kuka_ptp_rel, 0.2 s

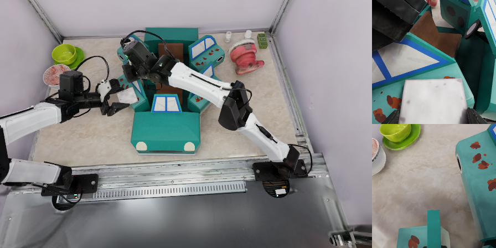R joints 57 149 149 -36 10 24, 402 160 181, 58 57 -59, 55 -80 -24, 9. L joints -17 81 37 4 42 37, 299 188 139, 34 -81 -48, -94 -32 -12, 69. Camera -150 -26 829, 42 -3 -91, -7 -100 0

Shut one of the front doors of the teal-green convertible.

R: GRIP(0.0)
L: PTP_REL {A1 0.06, A2 0.04, A3 0.02, A4 1.98, A5 -6.30, A6 -13.53}
L: GRIP(56.4)
